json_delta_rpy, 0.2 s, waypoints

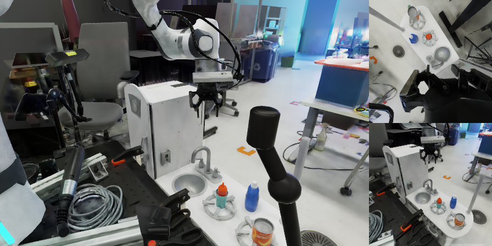R 646 143 344, -2 -11 -99, -84 54 -4, 70. Camera 126 -460 677, 51 75 -42, 83 -56 0

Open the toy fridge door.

{"arm": {"position": {"x": -41.4, "y": 62.1, "z": 55.1}, "rotation": {"roll": -3.7, "pitch": 3.2, "yaw": 6.4}, "grip": 0.80}}
